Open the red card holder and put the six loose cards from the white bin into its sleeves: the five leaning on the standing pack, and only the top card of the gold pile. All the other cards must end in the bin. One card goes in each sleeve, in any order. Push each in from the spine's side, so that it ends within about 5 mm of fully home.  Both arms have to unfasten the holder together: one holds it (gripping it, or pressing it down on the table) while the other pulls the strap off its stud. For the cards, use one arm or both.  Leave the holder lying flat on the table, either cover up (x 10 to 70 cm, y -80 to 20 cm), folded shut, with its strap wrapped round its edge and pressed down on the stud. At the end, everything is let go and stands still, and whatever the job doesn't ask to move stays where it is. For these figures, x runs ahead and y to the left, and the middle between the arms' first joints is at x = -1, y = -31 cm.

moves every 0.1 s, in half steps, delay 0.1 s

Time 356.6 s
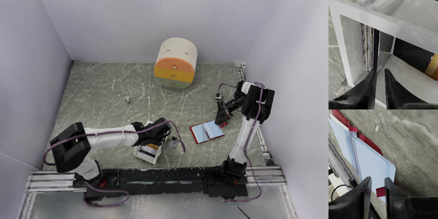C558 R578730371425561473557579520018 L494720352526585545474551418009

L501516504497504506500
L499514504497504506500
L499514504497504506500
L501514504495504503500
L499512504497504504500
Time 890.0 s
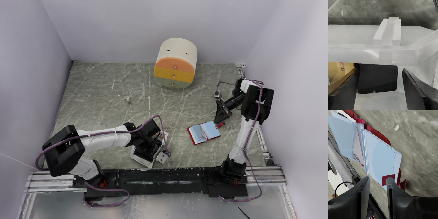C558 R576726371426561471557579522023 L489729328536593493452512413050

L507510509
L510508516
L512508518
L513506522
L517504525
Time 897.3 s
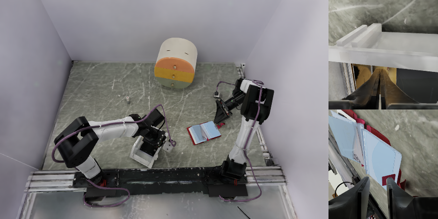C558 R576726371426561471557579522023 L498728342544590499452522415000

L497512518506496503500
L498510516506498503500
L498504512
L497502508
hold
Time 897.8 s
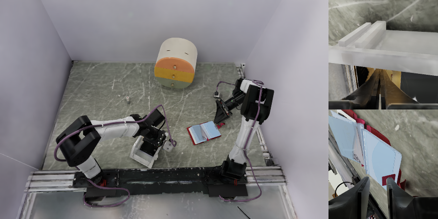C558 R576726371426561471557579522023 L498729345543590502453524415000

hold
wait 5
L500504498
L500508498
L500512498
L502512498
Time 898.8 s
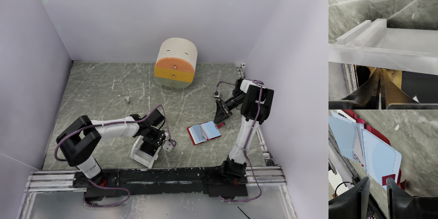C558 R576726371426561471557579522023 L498730345542591502453524415000

L501508496
L501502492
L499498490
L496498483
L494498483
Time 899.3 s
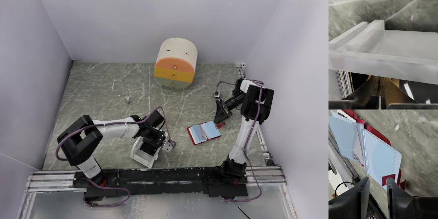C558 R576726371426561471557579522023 L498732345543590502453525415000

L494498485
L492498487
L492498487
L492498487
L492498485
L492498487
L494498489
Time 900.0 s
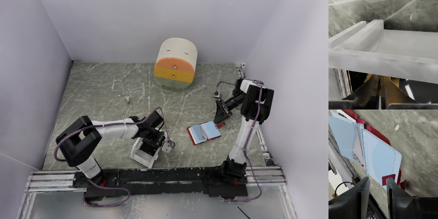C558 R576726371426561471557579522023 L497731344544590503453526416000

L495498491
L497498493
L499498496
hold
hold
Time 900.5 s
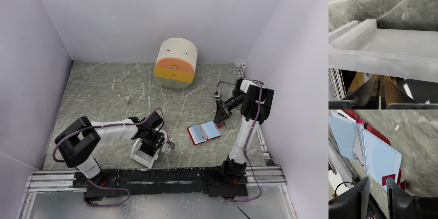C558 R576726371426561471557579522023 L496731343543590502453524415000

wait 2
L500498498
L497498493
L495498489
L494500487
L494500487
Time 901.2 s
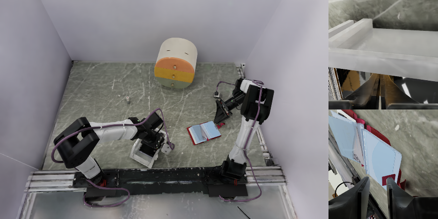C558 R576726371426561471557579522023 L496731341542591501453523415000

L494500487
L495500489
L495502489
L497502493
hold
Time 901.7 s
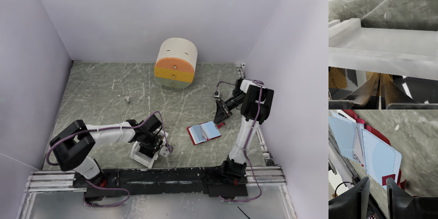C558 R576726371426561471557579522023 L494731338542591501453523415000

hold
L502502502
L501502504
L501502504
L501502504
L501502504
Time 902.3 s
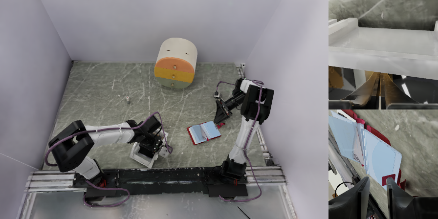C558 R576726371426561471557579522023 L494731338543590501453523415000

L501502504
L502502502
hold
hold
L500494502
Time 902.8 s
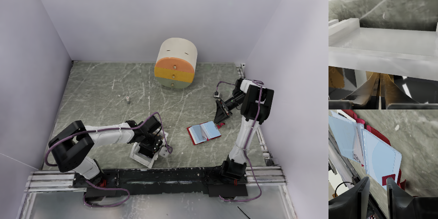C558 R576726371426561471557579522023 L494731339543590502453524415000

L502488502
L495474491498500502514
L489462478493500503507
L478464458491500507521
L474470442487500508513
L486476456491500505513
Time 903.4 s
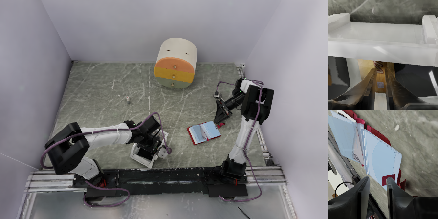C558 R576726371426561471557579522023 L491728334541591499452521415021

L482486455489498506517
L476496456489496506516
L477498460491498507511
L486504474493498503500
L496508487
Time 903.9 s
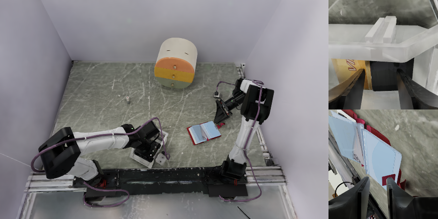C558 R576726371426561471557579522023 L488728327537593495452515414037

L501510494
L508506501
L517504509
L518502515
L518502519
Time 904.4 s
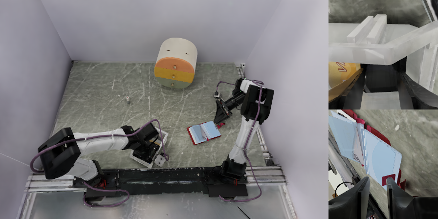C558 R576726371426561471557579522023 L487730326536593494452513413037

L519500521
L523498523
L521498521
L518498517
L514498512
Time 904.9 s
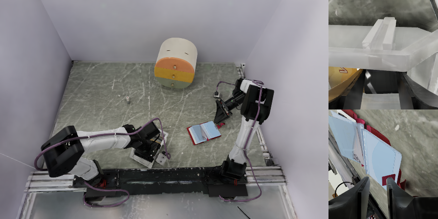C558 R576726371426561471557579522023 L488730327536593495453513413037

L514498512
L512498512
L513498510
L509498505
L509498505
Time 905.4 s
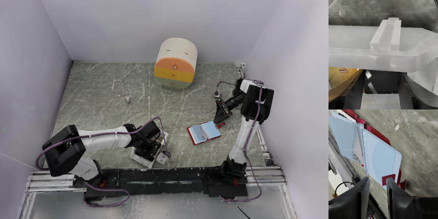C558 R576726371426561471557579522023 L489730329536593495453513413037

L508498503
L508498501
L506498501
L506498501
L506498501
L506498501
L504498499
L504498499
L504498499
L504498499
L504498499
L504498499
L504498499
L502494498
L502490498
L501488496500500500506
L497488493500500500506
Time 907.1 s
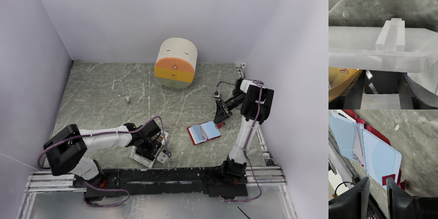C558 R576726371426561471557579522023 L489730329537593494452513413038

L493486493500500502509
L489486492499500504506
L487484492499500504509
L485484490499498506506
L487482492
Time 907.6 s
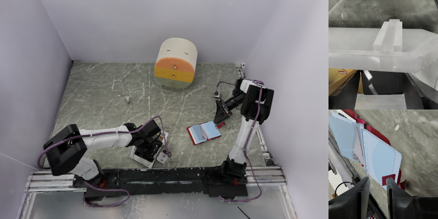C558 R576726371426561471557579522023 L489730328536593493452512413052

L489482494
L490482497
L490482497
L492482497
L492484499
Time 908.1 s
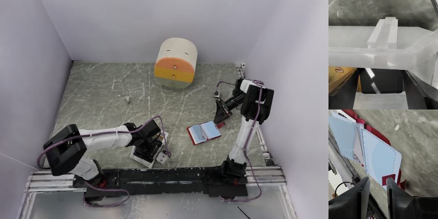C558 R576726371426561471557579522023 L488730328535593492452511413052

L496488501
L496496501
L496500501
L498502502
hold
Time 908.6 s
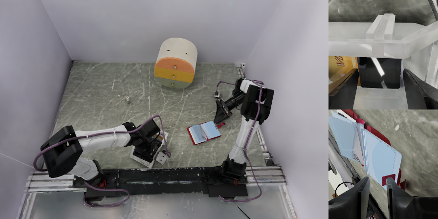C558 R576726371426561471557579522023 L488728327535593493452511413052

hold
hold
hold
L502500500500502498491
L500500498498502498491
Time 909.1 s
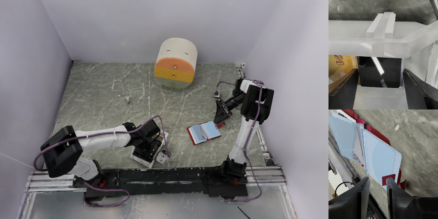C558 R576726371426561471557579522023 L487728328534594493453511413050

L501502496498502498484
L501502494496502497489
L501502492494502497483
L499502490494502499489
L500502488492502499484
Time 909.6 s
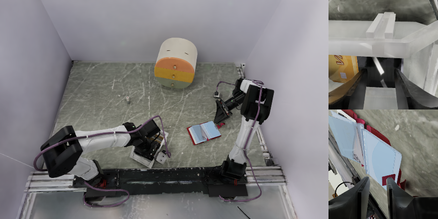C558 R576726371426561471557579522023 L487728328534594493453511413025

L500502484490502497490
L498502484490502497486
L499502482490502499491
L497504479488502498487
L494506475486502500493
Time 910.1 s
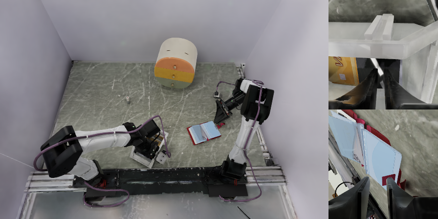C558 R576726371426561471557579522023 L488728327535593492453510413001

L490508470486502502500
L487510464483502504500
L485512464483502504500
L485516464483502504500
L485520465485502504500
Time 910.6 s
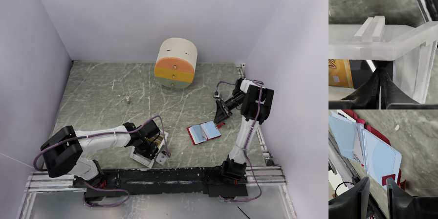C558 R576726371426561471557579522023 L487728325534593488452507412000

L484520467485500504500
L484524469487500504500
L484528473487500504500
L485526476487502504500
L489522480490502503500
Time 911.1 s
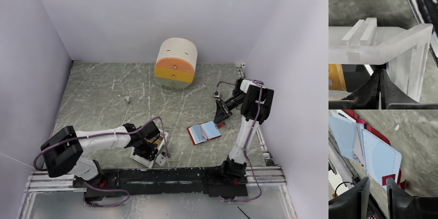C558 R576726371426561471557579522023 L486729323533593487453504412000

L492520483490502503500
L490520482490502503500
L490520482490502503500
L490520482490502503500
L492518485492502503500
L495514489
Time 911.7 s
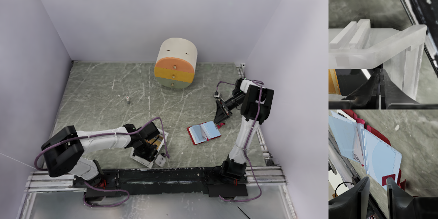C558 R576726371426561471557579522023 L485731321532593483452500412000

L499506494
hold
hold
hold
hold
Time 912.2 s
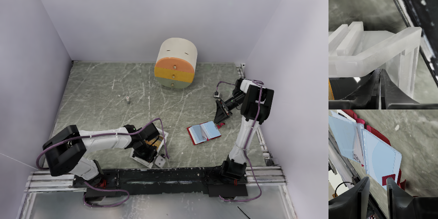C558 R576726371426561471557579522023 L485732320532593482452499412000

L501498504
L503498508
L505498511
L508498513
L510496518
L513494522
L513492522
L511492520
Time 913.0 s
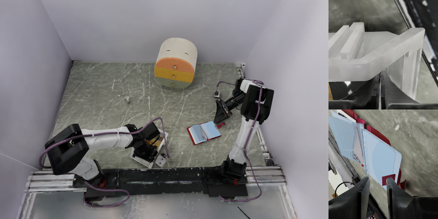C558 R576726371426561471557579522023 L486732321531593480453497412000

L508492517505502497500
L508492517507502497500
L508492517506502499500
L508494517506502499500
L508494517
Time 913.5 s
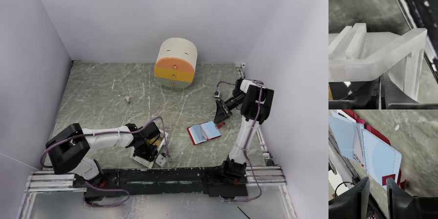C558 R576726371426561471557579522023 L486732321532593480452498412000

L506494515
L505494511
L501496506
hold
hold
